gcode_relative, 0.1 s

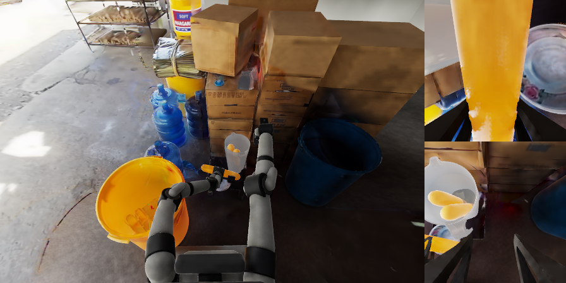R 618 -295 613, 52 -9 -85, -11 -99 4, 52. L 586 -66 354, 70 -25 -67, -63 23 -74, 42. Camera -94 -10 1414, 67 -1 -74, -3 -100 -1

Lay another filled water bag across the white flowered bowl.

T1 G91 G1 X0.0 Y0.0 Z0.0 A0.0 B0.0 C0.0 S51.2
T2 G91 G1 X0.7 Y-1.1 Z-6.7 A0.0 B0.0 C0.0 S0.0
